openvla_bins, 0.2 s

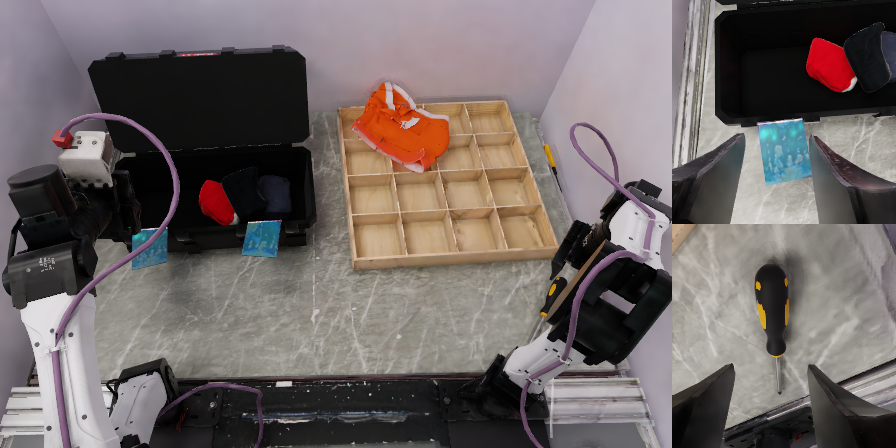R 465 112 952, 5 43 90, 82 50 -28, 56. L -353 -32 779, -3 -49 87, 100 0 4, 50. Camera 949, 2 -52 -85

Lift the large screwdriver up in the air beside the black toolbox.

125 134 130 129 128 126 144 128 128 128 128 128 128 143
